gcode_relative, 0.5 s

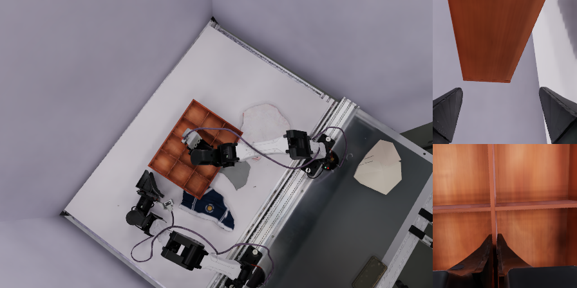R 463 5 113, 76 0 -66, 2 -100 2, 4. L 554 206 104, 18 -98 0, -2 -1 -100, 84. Camera 263 128 1394, 10 -15 -98, -82 -57 0

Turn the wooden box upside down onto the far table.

T1 G91 G1 X0.0 Y0.0 Z1.0 A0.0 B0.0 C0.0 S0.0
T2 G91 G1 X-4.5 Y-30.3 Z7.9 A1.6 B-7.6 C-4.4 S83.6
